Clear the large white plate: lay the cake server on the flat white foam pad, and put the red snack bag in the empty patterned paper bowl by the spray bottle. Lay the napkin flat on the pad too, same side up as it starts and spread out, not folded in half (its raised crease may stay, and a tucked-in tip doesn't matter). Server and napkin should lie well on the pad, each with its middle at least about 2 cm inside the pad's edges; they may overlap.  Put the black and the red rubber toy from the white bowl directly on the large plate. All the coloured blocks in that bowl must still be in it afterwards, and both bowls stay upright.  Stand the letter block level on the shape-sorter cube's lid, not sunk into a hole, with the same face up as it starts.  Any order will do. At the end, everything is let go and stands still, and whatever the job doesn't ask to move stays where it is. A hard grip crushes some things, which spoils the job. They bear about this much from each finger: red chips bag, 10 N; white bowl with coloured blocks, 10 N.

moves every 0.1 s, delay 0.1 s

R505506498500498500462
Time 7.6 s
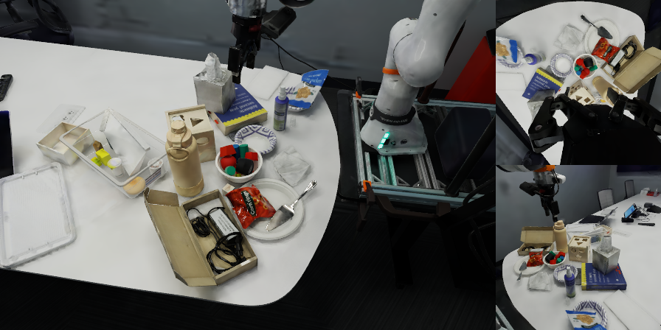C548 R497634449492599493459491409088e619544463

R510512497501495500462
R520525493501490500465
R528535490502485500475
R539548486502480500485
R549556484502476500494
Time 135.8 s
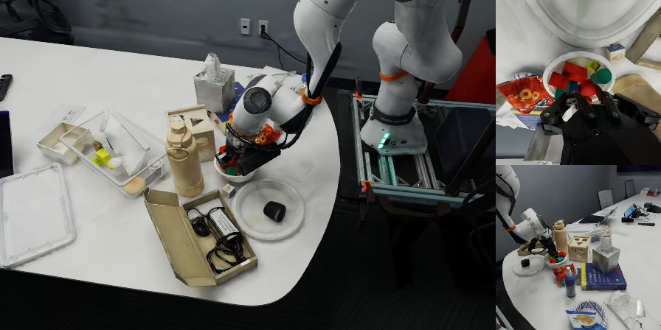C548 R485705436476593529421499439039e573561446

R501510503501500499461
R501510503
R501510503
R501510503
R502510503
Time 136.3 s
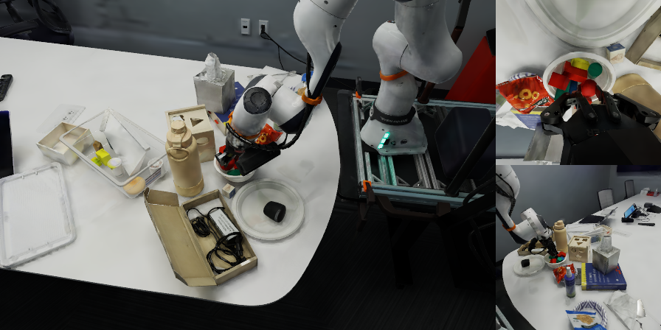C548 R485705436476593529421499439039e573560446

R503506501
R505503498
R507496495
R510490491
R514480486
R517470482
R520461481500501499466
R522455482500501499472
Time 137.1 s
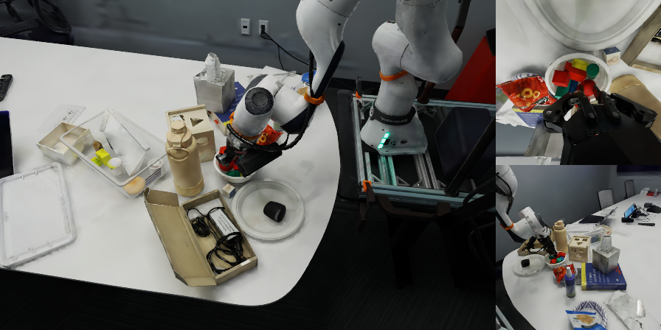C548 R485702433475592530421499438025e575559446

R523456486499502498479
R500500500500500500485
R500500500500500500490
R500507502
R500502499
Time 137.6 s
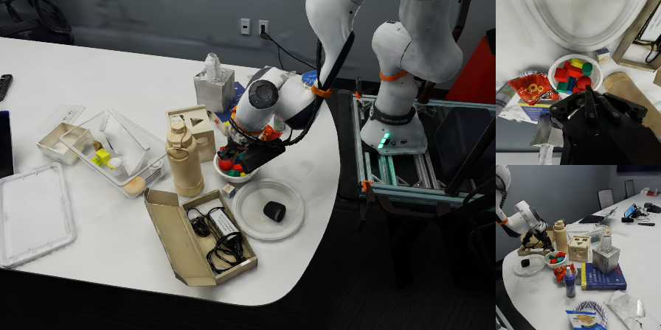C548 R487695431475592530421498439000e579556448

R499498497
R499496497
R500497497
R501498498
R502498498
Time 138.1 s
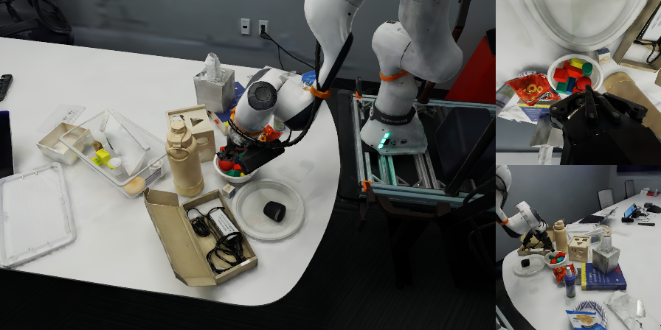C548 R486696430475592530421498439000e579556447

R502498498
R502498499
R502498499
R502498499
R502498500
R501499500
R502499501
R502500501
R502500501
R502500501
R502490502498503500540
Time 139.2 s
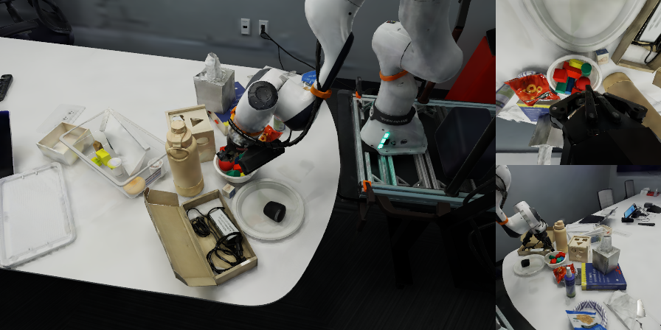C548 R486695430474592530421498439000e579556448

R502481503496505501540
R503480506489513502540
R504483510483521503540
R504490513479525504533
R504495513477527505524
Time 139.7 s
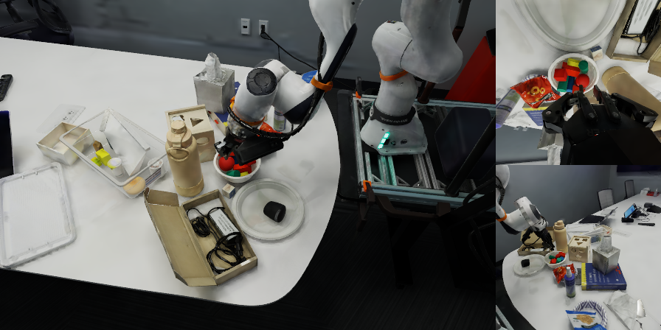C548 R486690431475594524414490450036e582554451

R504498511479524504514
R503499509482521504505
R502499505487515503500
R502500502490511502500
R501500499493507501500
